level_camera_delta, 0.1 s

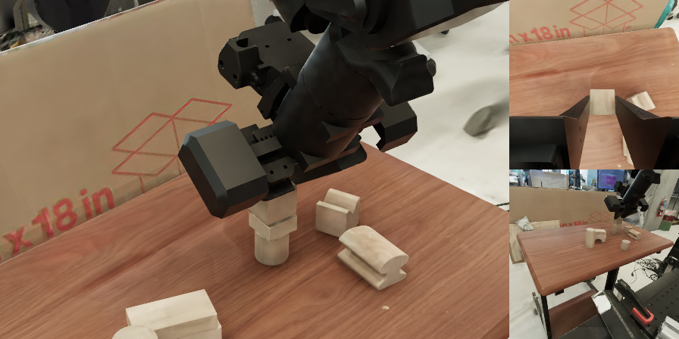R 16 381 567, -30 85 44, 82 0 58, 27. Camera 457, 0 54 84, 100 0 0

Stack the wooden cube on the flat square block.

R501500500500500500531
